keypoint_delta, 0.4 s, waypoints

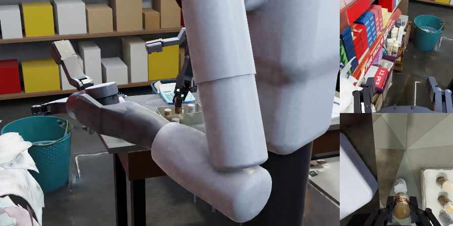R 22 470 1287, -31 95 -6, -20 0 98, 22. L -273 391 1043, -58 29 76, 79 -2 61, 72. Camera 569, 0 37 93, 100 0 0

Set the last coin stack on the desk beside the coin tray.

R568512522497500513503500486
